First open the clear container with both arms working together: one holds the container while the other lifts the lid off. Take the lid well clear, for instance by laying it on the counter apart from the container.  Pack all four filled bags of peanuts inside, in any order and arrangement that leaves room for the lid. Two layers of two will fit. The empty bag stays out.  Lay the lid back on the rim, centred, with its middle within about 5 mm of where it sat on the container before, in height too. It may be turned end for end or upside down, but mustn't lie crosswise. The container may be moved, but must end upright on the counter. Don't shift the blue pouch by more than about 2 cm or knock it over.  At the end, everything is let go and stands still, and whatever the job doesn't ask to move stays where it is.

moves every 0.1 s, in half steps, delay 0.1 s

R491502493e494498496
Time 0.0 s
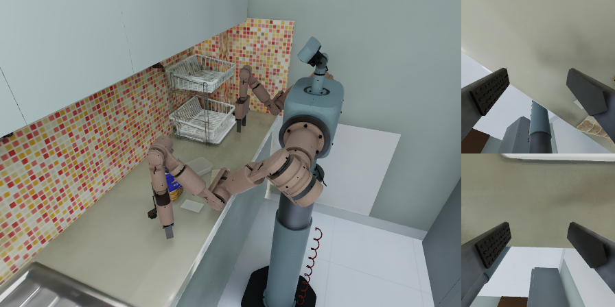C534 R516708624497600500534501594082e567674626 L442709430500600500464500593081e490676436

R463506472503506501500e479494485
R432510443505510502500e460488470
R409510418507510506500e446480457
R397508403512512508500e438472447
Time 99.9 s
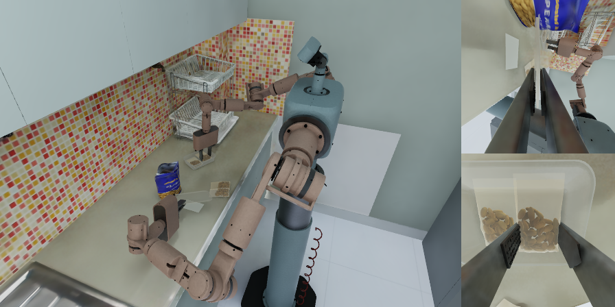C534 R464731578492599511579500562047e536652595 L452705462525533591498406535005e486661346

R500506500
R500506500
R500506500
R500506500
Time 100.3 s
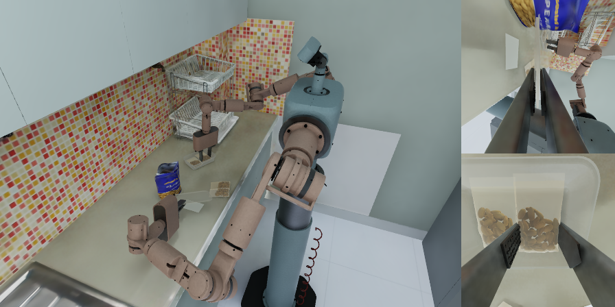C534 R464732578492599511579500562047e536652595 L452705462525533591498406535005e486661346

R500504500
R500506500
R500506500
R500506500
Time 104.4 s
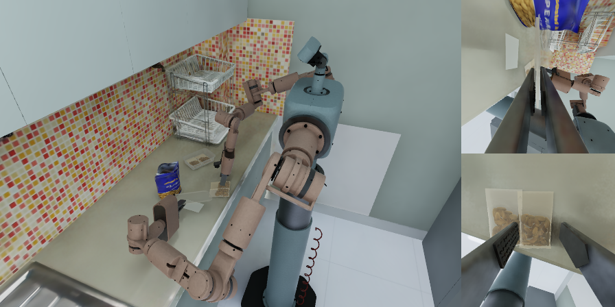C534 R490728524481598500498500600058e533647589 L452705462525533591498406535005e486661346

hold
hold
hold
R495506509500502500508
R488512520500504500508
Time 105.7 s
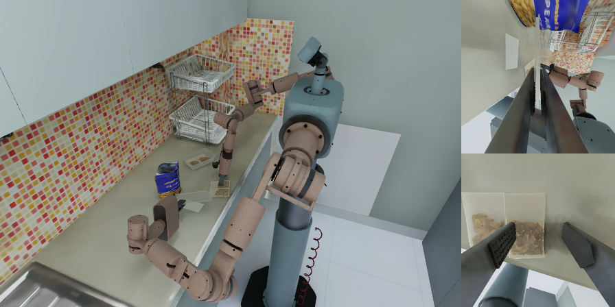C534 R488732529481598500501500600065e534649592 L452705462525533591498406535005e486661346

R498490516
R498480507
R500478500
R500478496
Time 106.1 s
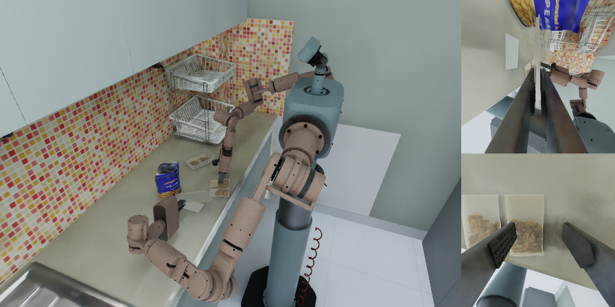C534 R488730532481598500501500600065e534648595 L452705462525533591498406535005e486661346

R504486490
R509492484e502508488
R512500482e502514488
R514506486
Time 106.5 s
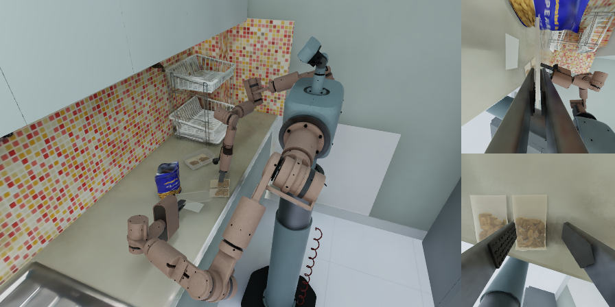C534 R489728530481598500501500600065e534647594 L452705462525533591498406535005e486661346

R513506489
R511504489
R506508493
R501510497
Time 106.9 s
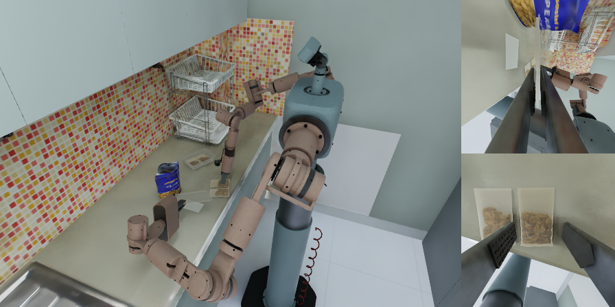C534 R491729528481598500501500600065e534649592 L452705462525533591498406535005e486661346

R500510500
R500510500
R500510500
R500508500
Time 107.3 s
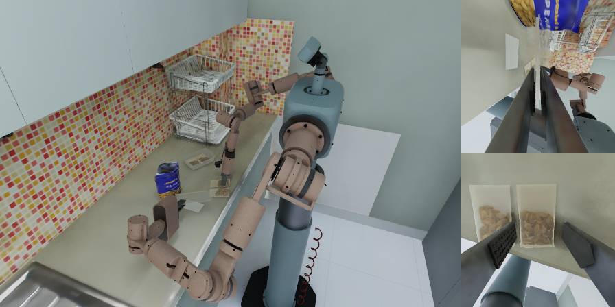C534 R491730528481598500501500600065e535650592 L452705462525533591498406535005e486661346

R500508500
R500508500
R500506500
R500506500
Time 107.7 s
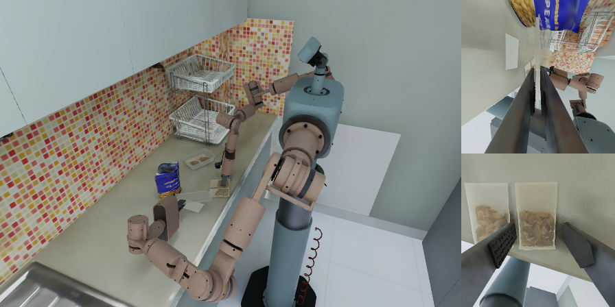C534 R491732528481598500501500600065e535650592 L452705462525533591498406535005e486661346

R500506500
R500506500
R500504500
Re506514498
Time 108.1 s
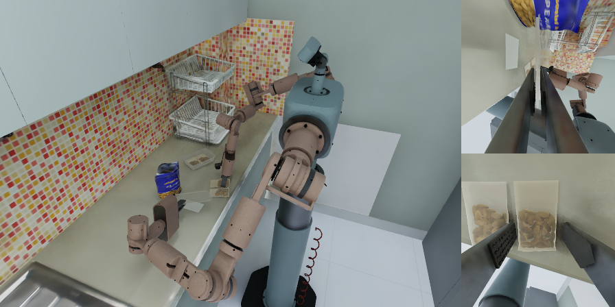C534 R491733528481598500501500600065e535651592 L452705462525533591498406535005e486661346

R500504500e506514498
R502506499
R500506500
R500506500
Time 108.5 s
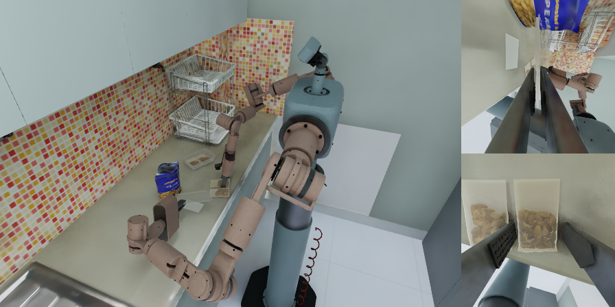C534 R491734527481598500501500600065e536653591 L452705462525533591498406535005e486661346

R500504500
R500504500
hold
hold
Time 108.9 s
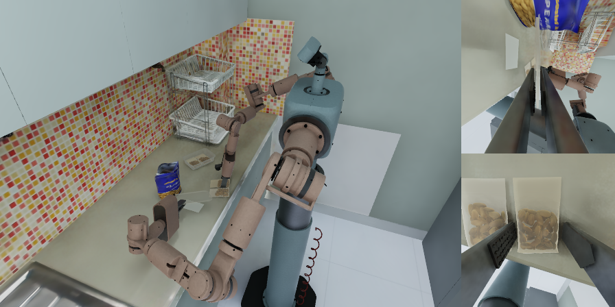C534 R491735527481598500501501600065e536653591 L452705462525533591498406535005e486661346

hold
hold
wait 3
R500500500500500500495
R498502501500500500495
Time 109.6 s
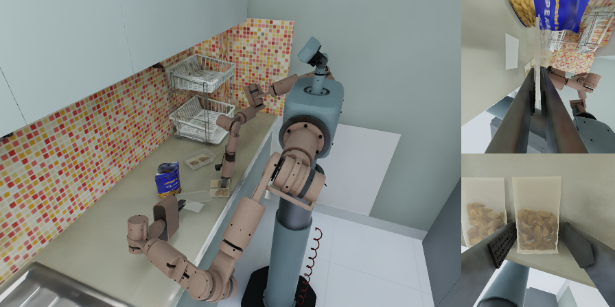C534 R491735527481598500501500600064e536653591 L452705462525533591498406535005e486661346

R501502502500500500491
R500500500500500500491
R500500500500500500491
R500500500500500500491
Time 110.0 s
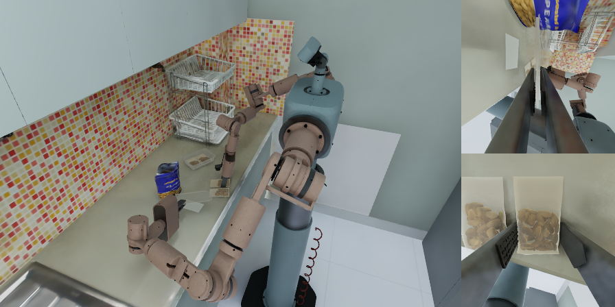C534 R491735528481598500501500600053e536653591 L452705462525533591498406535005e486661346

R500488500500500500491
R500476500500500500491
R498470501500500500495
R498470501500500500495
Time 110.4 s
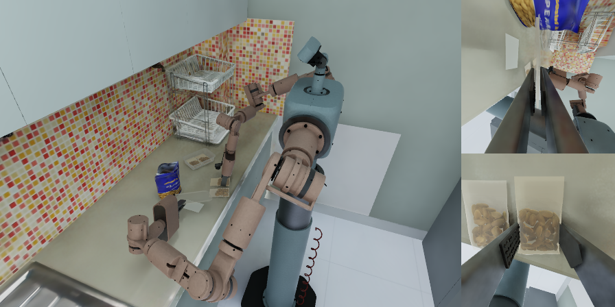C534 R491732528481598500501500600049e536652591 L452705462525533591498406535005e486661346

R500480500501500502495
R500480500501500502505
R500474500
R498470501
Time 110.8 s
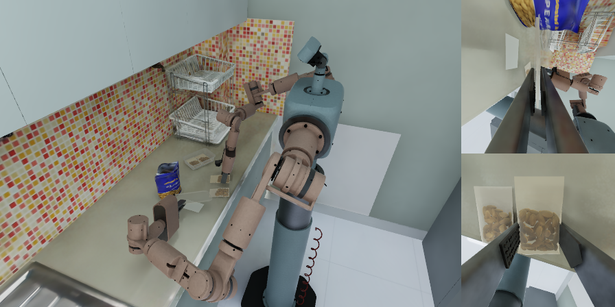C534 R491728528481598500501500600049e535650592 L452705462525533591498406535005e486661346

R498470501
R498480501
R500494500
R500498500
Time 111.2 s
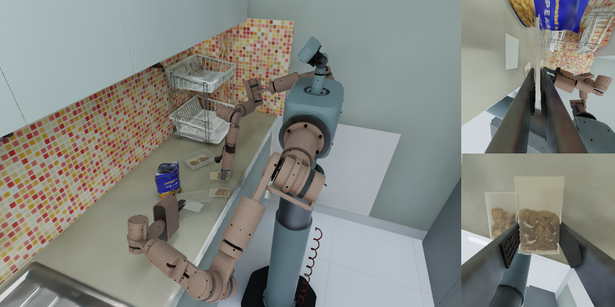C534 R491723528481598500501500600049e534647592 L452705462525533591498406535005e486661346

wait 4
R492498501e499500498
R466492507499510503500e498496494
R433484516496522506500e496492491
R407478526495530509500e492488486
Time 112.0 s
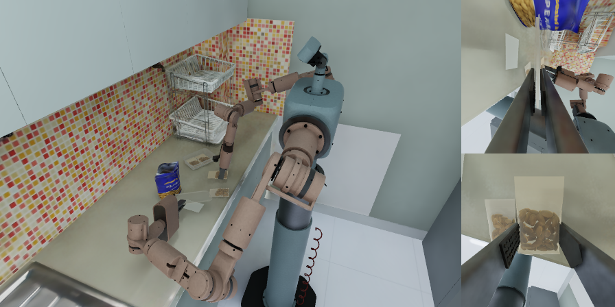C534 R486722529480598501506501600049e533647591 L452705462525533591498406535005e486661346

R391474541496536510500e491484482
R385472556497542510500e490480476
R390476569497546508500e490478474
R404482579497548503500e490476474
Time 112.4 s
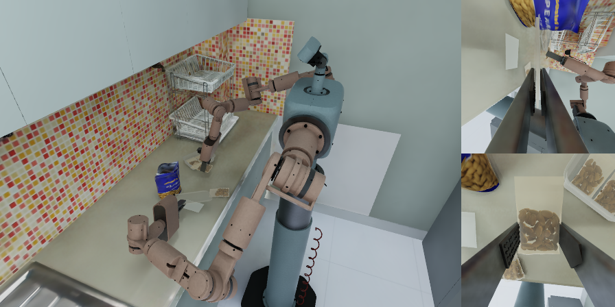C534 R464717539474597504533504594049e532643587 L452705462525533591498406535005e486661346

R425492588497546499500e489476472
R448502585497544497500e490476476
R470514581498540494500e492478480
R490520573499534492500e493478477
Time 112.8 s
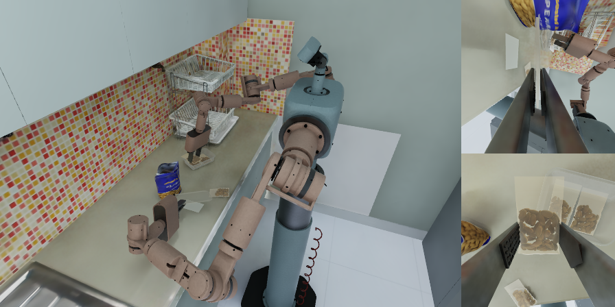C534 R450717557478597511562506578049e530639582 L452705462525533591498406535005e486661346

R506524558500528489500e494480479
R513524544501522491500e495482481
R515520528499516492500e497486488
R509510518500508496500e498492490
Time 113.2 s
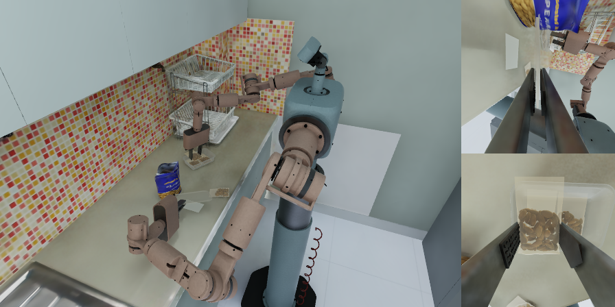C534 R451722568487598514576501565049e529635579 L452705462525533591498406535005e486661346

R504504505e500496494
hold
hold
hold
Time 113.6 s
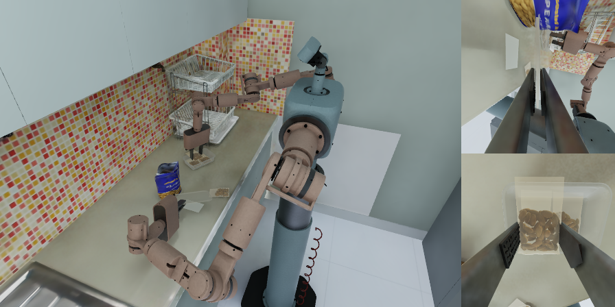C534 R452722569488598515578500563049e528634578 L452705462525533591498406535005e486661346

hold
R500506500
R499512498
R499514498e498494484
R499512498
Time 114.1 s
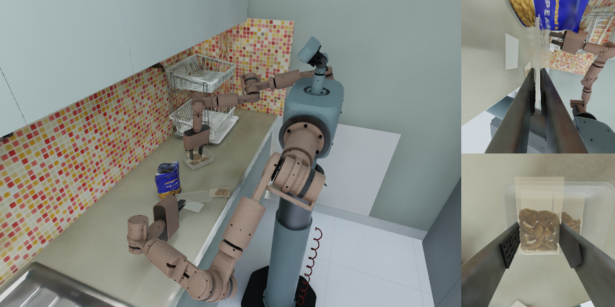C534 R452724569488598515578500563049e528634577 L452705462525533591498406535005e486661346

R498510501
R498510501
R499508498
R499506498
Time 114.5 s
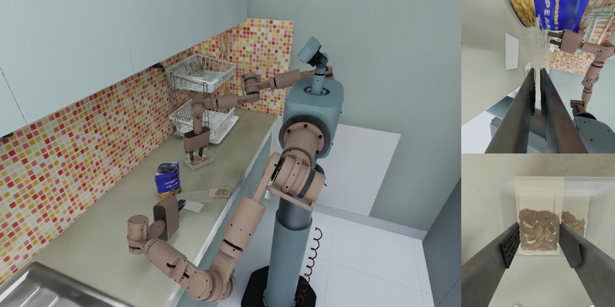C534 R452726569488598515578500563049e528633575 L452705462525533591498406535005e486661346

R499506498
R500506500
R500506500500502500500
R500506500
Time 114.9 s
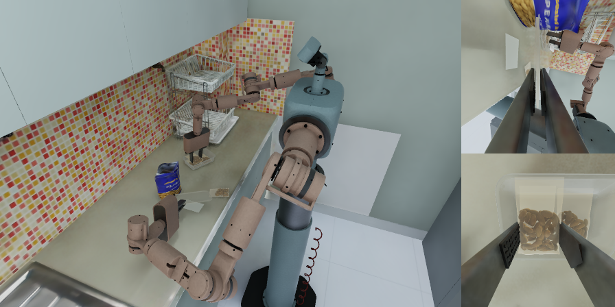C534 R452728569488598515578500563049e528632574 L452705462525533591498406535005e486661346

R499504498
R499504498
R500504500e501512497
R500504500e500516500
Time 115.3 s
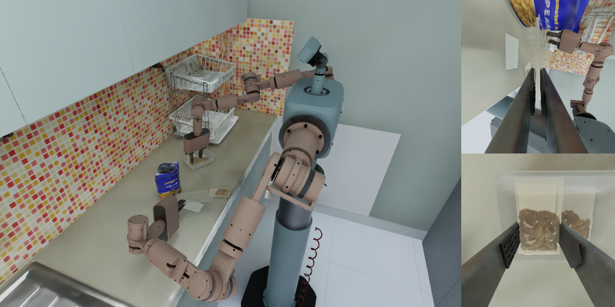C534 R451728569488598515578500562049e528631572 L452705462525533591498406535005e486661346

R499506498
R500508500
R500506500
R499504498
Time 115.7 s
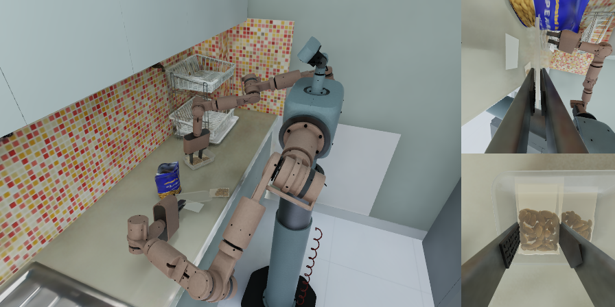C534 R451729569488598515578500562049e528632572 L452705462525533591498406535005e486661346

R499504498e501514497
Re500516500
R502504499
hold
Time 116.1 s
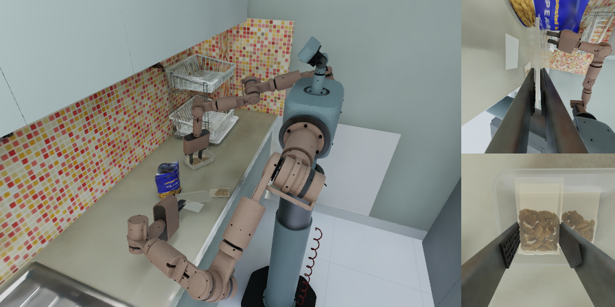C534 R451730569488598515578500562049e528633572 L452705462525533591498406535005e486661346

hold
R500500500499500498514
R500500500500500500508
hold
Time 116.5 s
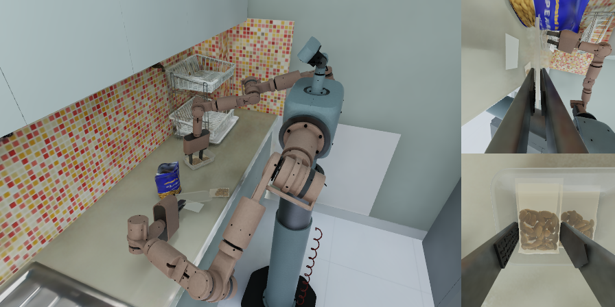C534 R451730569488598515578500562057e528633571 L452705462525533591498406535005e486661346

hold
hold
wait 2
R500488500
R500476500
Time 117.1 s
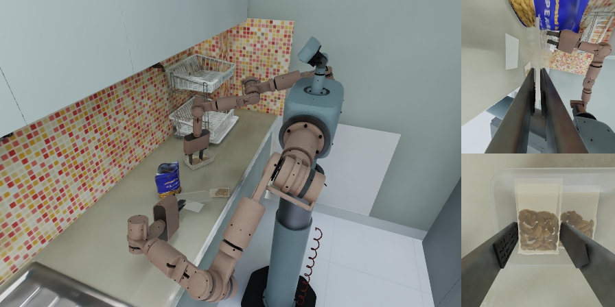C534 R451730569488598515578500562058e528633572 L452705462525533591498406535005e486661346

R500470500
R498470501
R501476504
R501486502
